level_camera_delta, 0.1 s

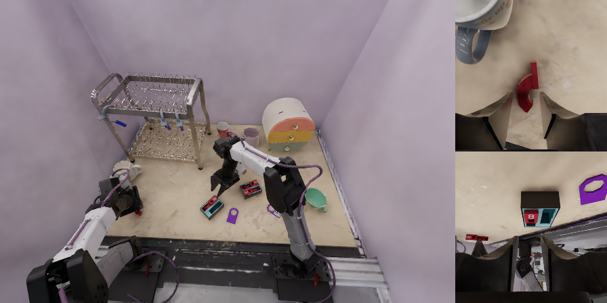R -53 715 357, -24 94 -23, 70 0 -71, 33. L -415 765 309, -17 84 51, 92 -5 39, 40. Camera 801, -1 78 63, 100 1 0

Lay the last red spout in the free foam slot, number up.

R500500500500500500499 L499514495497500500499
